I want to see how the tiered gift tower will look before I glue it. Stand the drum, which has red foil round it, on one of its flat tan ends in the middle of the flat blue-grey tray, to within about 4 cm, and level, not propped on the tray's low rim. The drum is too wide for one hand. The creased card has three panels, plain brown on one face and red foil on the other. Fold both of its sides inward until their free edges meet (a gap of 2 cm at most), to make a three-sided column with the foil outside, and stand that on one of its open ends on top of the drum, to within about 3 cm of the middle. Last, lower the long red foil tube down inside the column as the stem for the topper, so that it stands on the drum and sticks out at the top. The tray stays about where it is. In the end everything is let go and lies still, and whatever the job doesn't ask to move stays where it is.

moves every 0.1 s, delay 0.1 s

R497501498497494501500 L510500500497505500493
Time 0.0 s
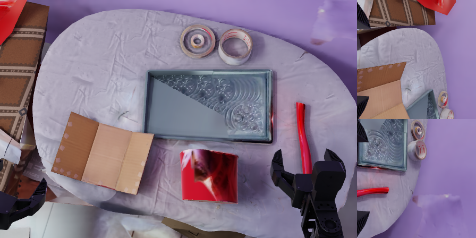C576 R569757299499556583600500501094e566712167 L422762288529560574593501462095e416695164

R493502496494487501500 L521500500494509499494
R492499496492480501492e554495516 L535499502492515498484e460496518
R489500495489475501492e564492525 L544499502489519498487e453499528
R491500494489473500488 L547499501488522498480
R489501494489473502491 L549497502489521497485
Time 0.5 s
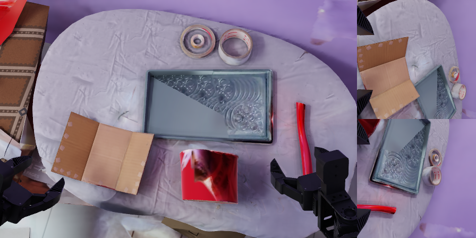C576 R562759296468568565592508537087e586709175 L439763287548571551579490439077e403695175

R491505493487473501490 L546498503489521498480
R491505493487473501493 L548498502489521498486
R490504493488473501491 L547498503489521498481
R490505493488473501493 L547498503489521498486
R489505493487473501490 L545498504489521498480
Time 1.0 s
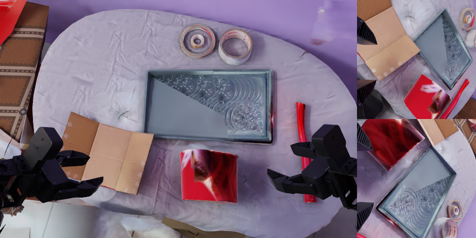C576 R554761290441577524563525574073e608701197 L462763285563576514552472419050e392701204

R490505494488473501493 L545498503489521498486
R489506494488473501491 L545500503489520498482
R489508494488474501494 L546502503489520498488
R486510495488475502493 L546507502490518499487
R485513496489476501495 L546510502491517499492
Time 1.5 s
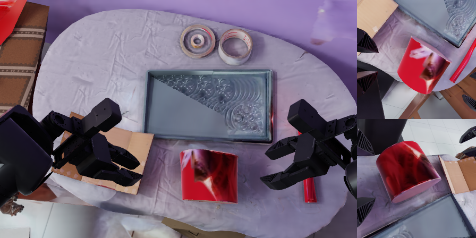C576 R547764286437574476520545587062e610696222 L485764284564573475520453414027e397705236

R486514497491481501500 L537511499493513499495
R487514499493485501500 L527511500495509499500
R495509500496493500500 L513507500497504500500
R499503501 L504502501
R502500501
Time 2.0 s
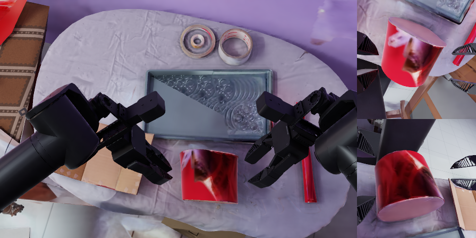C576 R542769285443569456501554584059e602698235 L497767284560570461508446416022e407707250

hold
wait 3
R501510500 L501510500
R500519500 L502519501499501500500
R498532498498501500500 L503531500498503500500
R498540496497502500500 L503538501498503500500
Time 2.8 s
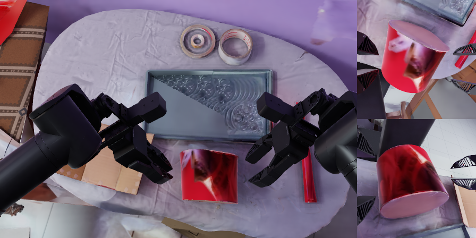C576 R542776285443569456501555584059e600699236 L498774284560569459507445417022e410708250

R493531496e488505506 L507529501
R488517497e492502506 L512517500
R489505500 L512505501
R492502500 L508501501
R495501500 L504500501
